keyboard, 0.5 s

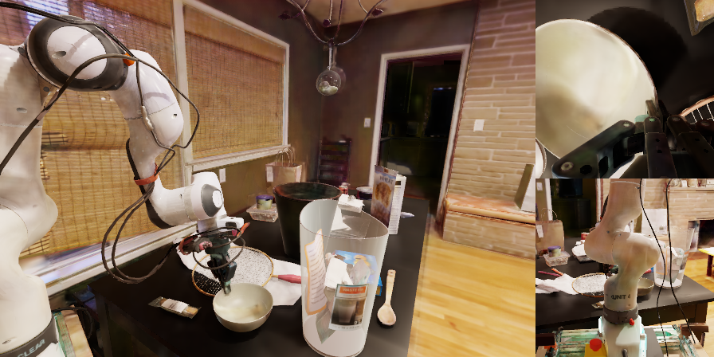R -121 490 682, 20 95 -22, -66 30 68, 5. Camera 553, 0 22 98, 100 0 0

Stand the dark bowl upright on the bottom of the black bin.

> d8 r108 w47 q21 x5
